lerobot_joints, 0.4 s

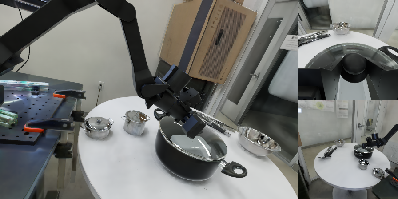R joints -9 132 71 36 0 0, 580 -89 156, 90 -14 -42, -15 -99 1, 39. Camera 172 -444 391, 46 81 -36, 88 -38 27
{"j1.pos": -8.6, "j2.pos": 132.5, "j3.pos": 71.1, "j4.pos": 36.4, "j5.pos": 0.3, "j6.pos": -0.3, "grip.pos": 46}

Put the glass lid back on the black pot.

{"j1.pos": -8.6, "j2.pos": 133.0, "j3.pos": 70.8, "j4.pos": 36.2, "j5.pos": 0.5, "j6.pos": 0.0, "grip.pos": 79}
